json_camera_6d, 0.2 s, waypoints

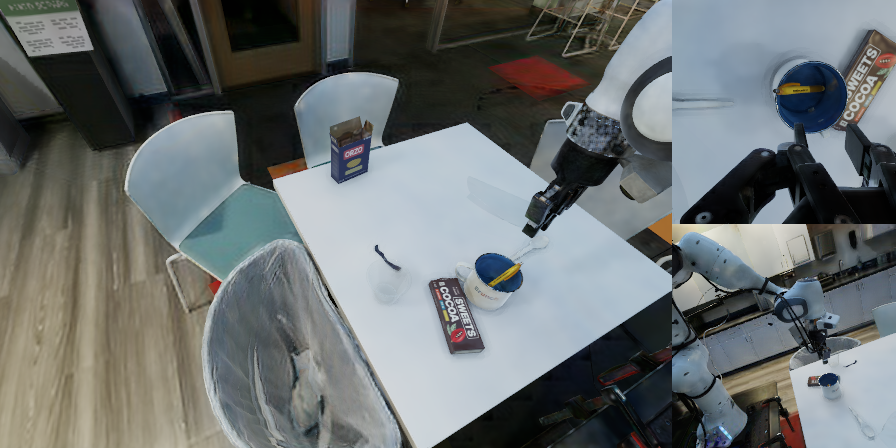R 363 5 587, -9 73 68, -84 31 -45, 35. Camera 662, 2 -65 -76
{"arm": {"position": [0.363, 0.005, 0.587], "rotation": [0.537, 0.610, -0.583, -0.839, 0.311, -0.447], "gripper": 0.035}}

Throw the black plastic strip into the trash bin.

{"arm": {"position": [0.327, 0.006, 0.614], "rotation": [0.528, 0.621, -0.579, -0.844, 0.312, -0.436], "gripper": 0.035}}
